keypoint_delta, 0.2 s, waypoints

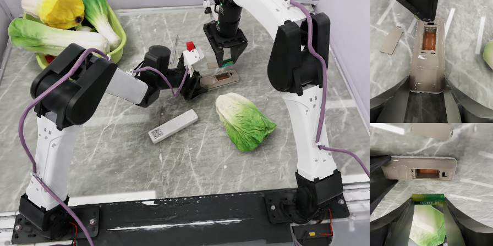R 123 626 566, -3 100 7, 94 1 35, 43. L 56 691 531, 88 30 37, 39 0 -92, 49. Camera 715, 0 87 49, 100 0 0

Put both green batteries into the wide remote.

R491532504515502487502501483 L500500500495500513506499485
